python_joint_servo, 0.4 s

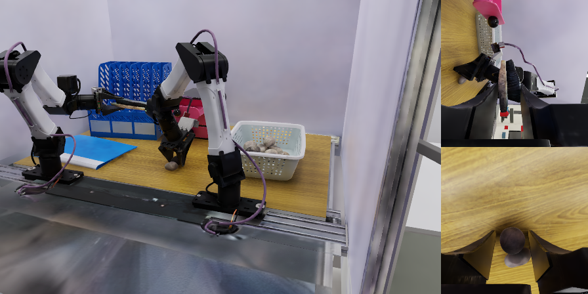R joints 57 107 64 -39 26 68, 225 -43 17, 44 -12 -89, -24 -97 1, 51. L joints 12 64 15 46 67 -87, 248 187 207, 58 -82 -3, 2 -2 100, 32. Camera -763 -522 493, 89 28 -36, 31 -95 0
right.servo_j([0.987, 1.860, 1.125, -0.672, 0.462, 1.192])
right.gripper.move(0.051)
left.servo_j([0.212, 1.114, 0.261, 0.797, 1.166, -1.526])
left.gripper.move(0.032)

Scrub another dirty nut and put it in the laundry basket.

right.servo_j([0.992, 1.860, 1.122, -0.671, 0.471, 1.196])
right.gripper.move(0.009)
left.gripper.move(0.000)
